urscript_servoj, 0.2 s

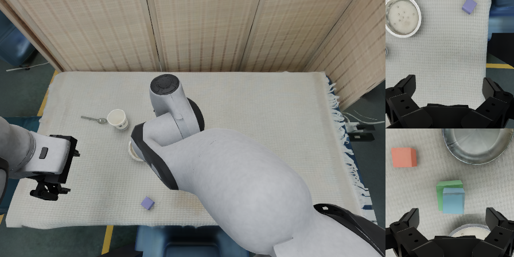R joints 14 20 13 -118 -6 139 86, 531 19 131, 2 1 -100, -98 17 -2, 85. L joints 1 -41 0 -153 0 113 45, 332 256 319, 2 -1 -100, -100 -2 -2, 85. Camera 240 -74 858, 40 3 -91, 7 -100 0
servoj([0.2529, 0.3537, 0.2241, -2.0622, -0.1092, 2.4268, 1.5014]) # right
rq_move(1) # right
servoj([0.0180, -0.7242, 0.0073, -2.6732, -0.0066, 1.9652, 0.7847]) # left
rq_move(0) # left

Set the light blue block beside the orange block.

servoj([0.2596, 0.3764, 0.2225, -2.0362, -0.1168, 2.4046, 1.5047]) # right
